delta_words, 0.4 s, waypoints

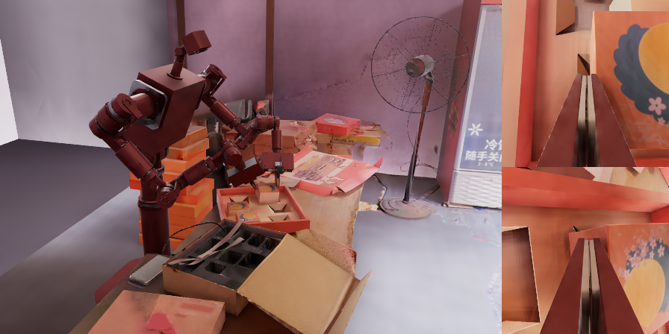R 17 751 1824, 39 79 48, 89 -46 3, 0. L 115 756 1841, 1 85 -53, -98 -9 -16, 0. Camera 846, 0 34 94, 100 0 0

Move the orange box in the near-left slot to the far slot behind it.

R right 5 up 1 away 1 tipaway 0 L right 3 tipaway 0
